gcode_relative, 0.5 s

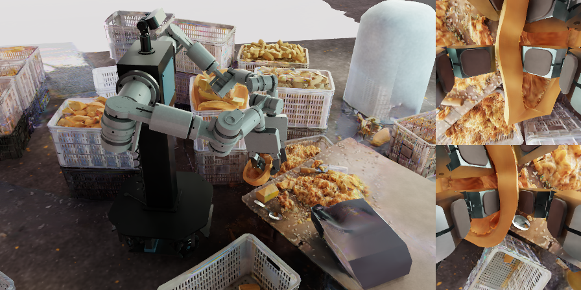R 546 -3 503, 20 17 -96, 95 -29 14, 21. L 552 51 491, 4 -15 -99, -100 0 -4, 5. Camera 456 -1499 1675, -9 82 -56, 99 10 0

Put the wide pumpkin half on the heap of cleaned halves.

T1 G91 G1 X-7.6 Y0.0 Z1.3 A-0.1 B0.9 C0.0 S35.7
T2 G91 G1 X-2.1 Y-0.8 Z-0.7 A-0.1 B0.3 C-0.4 S0.0
